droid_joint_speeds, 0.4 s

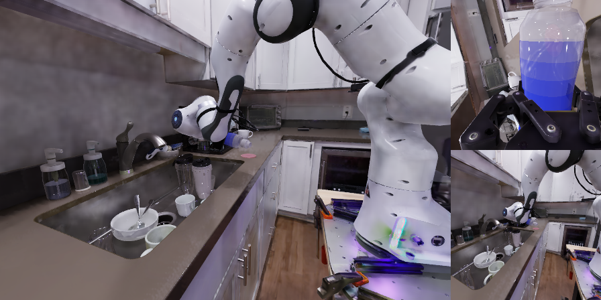R joints 20 41 -38 -104 -56 120 51, 564 -349 123, -21 -91 -35, 22 30 -93, 62. Camera 217 538 293, 36 -90 -23, -93 -37 -1

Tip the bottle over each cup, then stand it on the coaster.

[-0.07, 0.03, 0.02, 0.01, -0.07, -0.09, -0.64, 0.73]
